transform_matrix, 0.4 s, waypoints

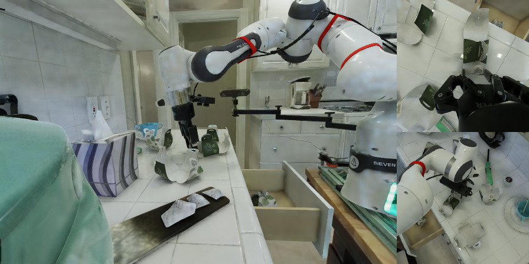R 528 -120 243, -18 -9 -98, -44 90 -1, 61. Camera 428 550 450, 11 -97 -21, -99 -11 -2
matrix: -0.880 -0.441 -0.178 0.528 -0.431 0.897 -0.093 -0.120 0.201 -0.005 -0.980 0.243; gripper: 0.061

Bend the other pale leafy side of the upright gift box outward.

matrix: -0.804 -0.425 -0.416 0.528 -0.377 0.905 -0.196 -0.124 0.460 -0.001 -0.888 0.238; gripper: 0.047
